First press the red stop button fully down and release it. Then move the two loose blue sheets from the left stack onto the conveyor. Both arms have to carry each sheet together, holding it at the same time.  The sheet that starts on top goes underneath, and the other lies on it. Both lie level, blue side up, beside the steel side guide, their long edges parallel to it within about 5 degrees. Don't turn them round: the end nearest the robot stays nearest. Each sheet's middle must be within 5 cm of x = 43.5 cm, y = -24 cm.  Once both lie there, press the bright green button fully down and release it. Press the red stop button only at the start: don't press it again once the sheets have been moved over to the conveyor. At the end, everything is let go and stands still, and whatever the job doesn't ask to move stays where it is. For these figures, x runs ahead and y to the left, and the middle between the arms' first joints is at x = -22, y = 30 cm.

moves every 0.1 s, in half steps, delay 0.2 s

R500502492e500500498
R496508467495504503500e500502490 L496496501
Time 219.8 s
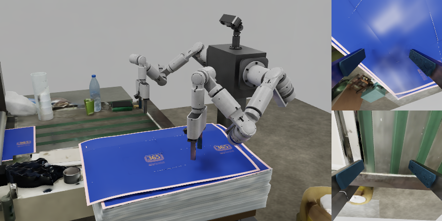C519 R467688774500600498464502593094e498649818 L533662574501600501536498593094e578627554

R497518432491506504500e502506480 L496496501
R503528401487508506500e502508470 L498496500
R512532374482510507500e503510462
R525534352479510504500e505510454
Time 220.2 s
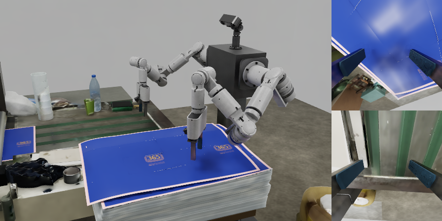C519 R468691764498600494467505594094e499650815 L533663574501600501536498593094e578627554

R542532339475510501500e504508448
R558530330474512499500e506508446
R574526331474512497500e507506444
R586518344473510493500e506502448
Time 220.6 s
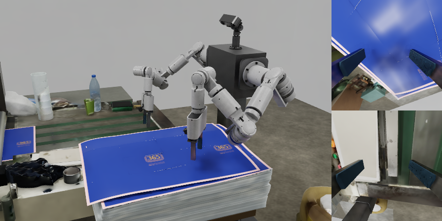C519 R476699732495598479476520595094e500652805 L533662573501600501536498593094e578627554

R596512352473510491500e508500451
R597508370476510489500e507498454
R593504392480506488500e506498460
R580502416484504489500e505498466
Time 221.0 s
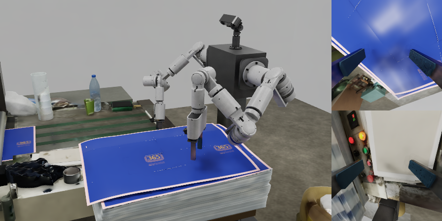C519 R496703699498592461487539591094e502653795 L533662573501600501536498593094e578627554

R561500439487504491500e505498476
R533498466493502497500e502498488
R509498487e498498498
R496498497
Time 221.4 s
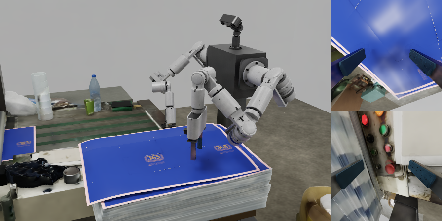C519 R511704684504587452494549587094e503653788 L533662573501600501536498593094e578627554

R494498499
R494498499
R494498499
R496498499
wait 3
R509508498500500500460
R515514495500500500460
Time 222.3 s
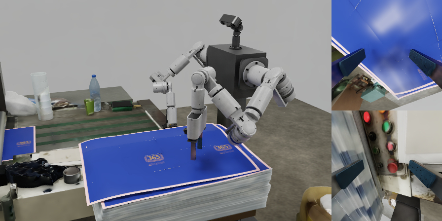C519 R512704682504587451494549587094e503652787 L533662573501600501536498593094e578627554

R518516493500500500460
R516514493500500500460
R511510496500500500460
R511508496498500500460
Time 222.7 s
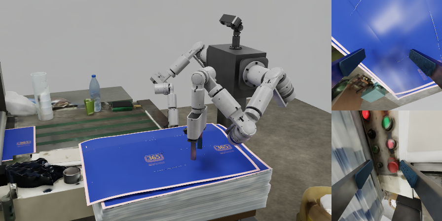C519 R514706681504587451493550587050e504654787 L533662573501600501536498593094e578627554

R511508496498500500470
R511510496500500500483
R511510496
R511508496
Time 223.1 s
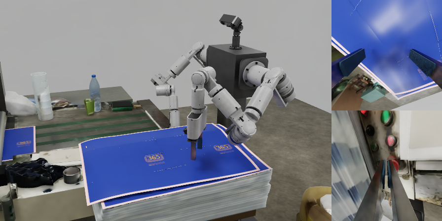C519 R517708681504587450494550586002e506655787 L533662573501600501536498593094e578627554

R509506498
R507506497
R507506497
R504504499
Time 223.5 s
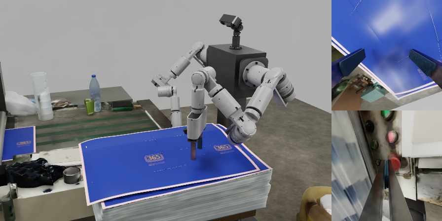C519 R519710680504587450493550586000e507656786 L533662573501600501536498593094e578627554

R502504498
R502506498
R502506500
R502506500
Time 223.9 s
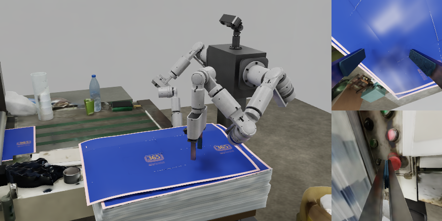C519 R519711679504587450493550586000e508657785 L533662573501600501536498593094e578627554

R500506500
R500506500
hold
R502502500
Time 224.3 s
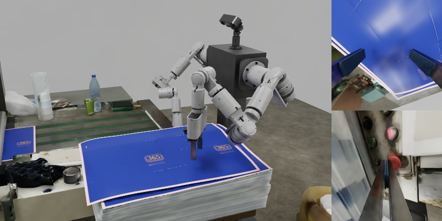C519 R520712679504586450494550586000e508657786 L533662573501600501536498593094e578627554

R502504500
R500506500
R500504500
R502504500
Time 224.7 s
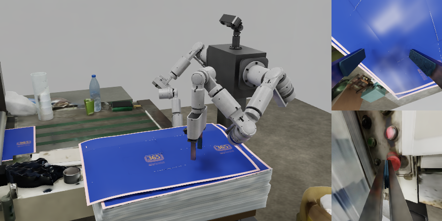C519 R520713679504586450494550586000e508658786 L533662573501600501536498593094e578627554

R502506500
R500506500
hold
hold
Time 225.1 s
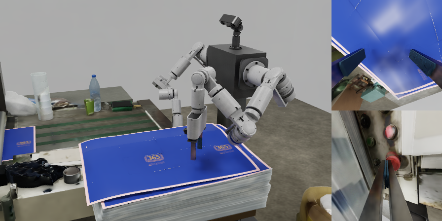C519 R520713679504586450494550586000e509658786 L533662573501600501536498593094e578627554

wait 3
R502502500
R504502499
R504502499
R502504500
R500504500
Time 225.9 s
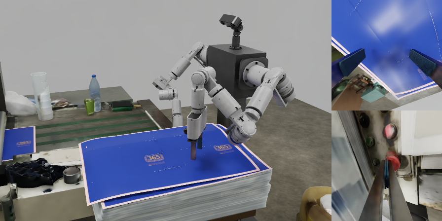C519 R521714679504587450493550586000e509658786 L533662573501600501536498593094e578627554

R500506500
R500504500
R502504500
R500504500
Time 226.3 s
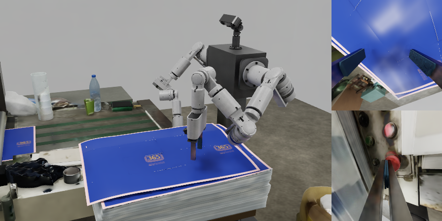C519 R521715679504586450494550586000e509659786 L533662573501600501536498593094e578627554

R500506500
R502504500
hold
hold
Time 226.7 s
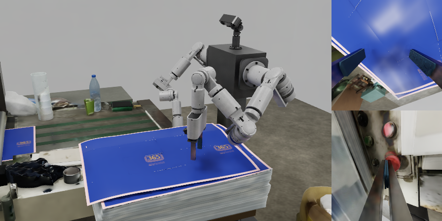C519 R521716679504586450494550586000e510659786 L533662573501600501536498593094e578627554

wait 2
R500490500
R500480500
R497476506500502500540
R496474511500502500540
R495476513500500500535
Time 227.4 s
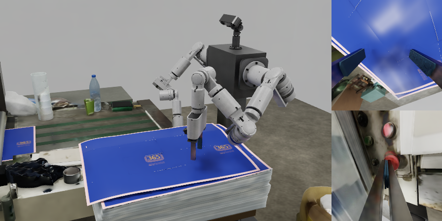C519 R521714680503587450494550587004e509658786 L533662573501600501536498593094e578627554

R493478513500500500522
R497488507500500500509
hold
hold
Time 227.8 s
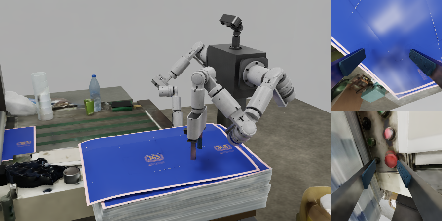C519 R520710682503587450494550587043e507657787 L533662573501600501536498593094e578627554

hold
L499500496e500500500
L496496481502494500500e505498497
L492492460506488501500e510496492
L491490441508484502500e513494488
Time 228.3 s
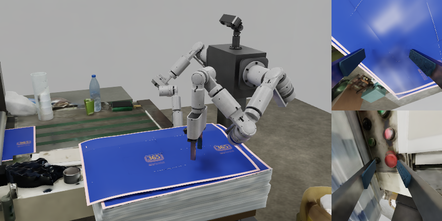C519 R520709682503587450494550587043e507657787 L533662573501600501536499593094e578627554

L494488425510480502500e517492485
L501486413514476503500e522490484
L513490405518474503500e524492482
L522494400521474506500e526492481
